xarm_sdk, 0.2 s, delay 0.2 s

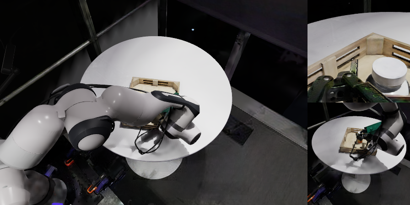R 655 -3 99, 20 95 -23, 98 -21 -3, 71. Camera 198 -454 1017, 40 38 -84, 69 -72 0
arm.set_servo_cartesian([655.3, -3.2, 99.0, -172.6, -76.9, 70.4])
arm.set_gripper_position(688)

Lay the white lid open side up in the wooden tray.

arm.set_servo_cartesian([655.3, -3.2, 98.8, -180.6, -77.0, 78.6])
arm.set_gripper_position(683)
